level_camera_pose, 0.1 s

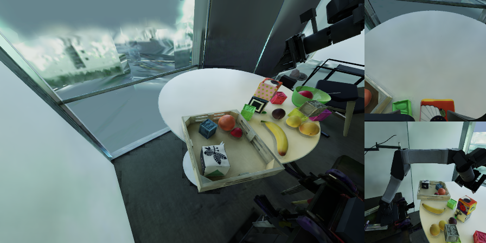R 402 198 494, -55 65 53, 71 1 71, 74. Camera 423, 0 72 69, 100 0 0
R601549373445565553571501571074

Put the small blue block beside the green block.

R592547367447565554572500570074
